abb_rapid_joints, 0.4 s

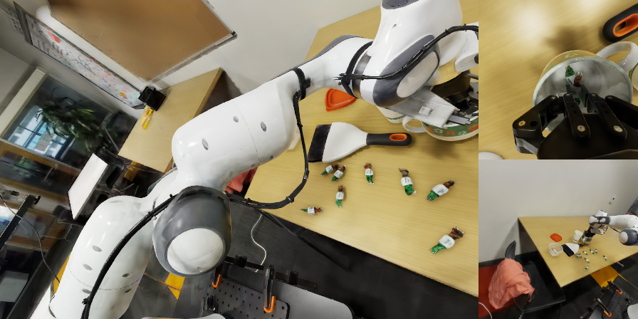R joints -32 78 -13 -43 15 125 -4, 633 -497 48, 7 -5 -100, 64 77 0, 19. Camera 214 -519 636, 38 71 -59, 25 -69 -67
MoveAbsJ [-32.3,77.6,-13.2,-43.2,15.2,125.5,-4.3], vmax, fine, tool0;
g_MoveTo 19.1;

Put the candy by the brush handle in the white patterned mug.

MoveAbsJ [-32.6,78.4,-12.9,-41.7,14.1,125.1,-3.4], vmax, fine, tool0;
g_MoveTo 0.0;
